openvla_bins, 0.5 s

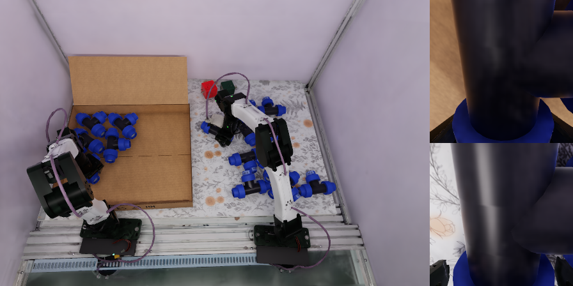R 54 -24 1131, -6 50 87, 47 -75 46, 80. L -469 131 991, -8 51 86, 56 -69 46, 55. Camera 989, 7 -49 -87

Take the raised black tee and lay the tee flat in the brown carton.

128 128 128 128 128 128 111 128 128 128 128 128 129 193
